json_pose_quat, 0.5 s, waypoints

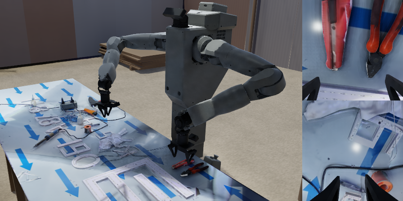R 490 -241 117, 0 1 -100, 92 38 1, 34. L 371 389 71, 0 -1 -100, -18 98 -1, 89. Base. Head 0 54. Camera 1240 1435 877, -51 -79 -34, -84 55 0
{"right": {"position": [0.490, -0.241, 0.117], "rotation": [0.002, -0.555, -0.832, -0.005], "gripper": 0.034}, "left": {"position": [0.371, 0.389, 0.071], "rotation": [0.002, 0.090, -0.996, 0.005], "gripper": 0.089}, "base": [0.000, 0.000, 0.000], "head": [0.000, 0.940]}

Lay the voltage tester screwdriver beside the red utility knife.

{"right": {"position": [0.508, -0.280, 0.103], "rotation": [0.000, -0.409, -0.912, -0.004]}, "left": {"position": [0.371, 0.462, 0.089], "rotation": [0.005, 0.173, -0.985, 0.000], "gripper": 0.090}}
